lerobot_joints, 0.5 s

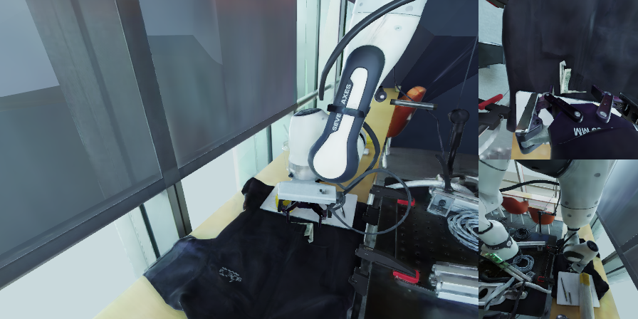R joints 2 44 0 -125 0 169 74, 520 23 31, 0 1 -100, 95 31 0, 89. Camera 318 568 515, 56 -72 -41, -81 -58 -9
{"j1.pos": 2.1, "j2.pos": 43.9, "j3.pos": 0.2, "j4.pos": -124.9, "j5.pos": 0.3, "j6.pos": 169.0, "j7.pos": 74.0, "grip.pos": 100}

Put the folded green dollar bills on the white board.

{"j1.pos": 2.3, "j2.pos": 48.3, "j3.pos": 0.0, "j4.pos": -121.3, "j5.pos": -0.1, "j6.pos": 169.8, "j7.pos": 73.7, "grip.pos": 100}
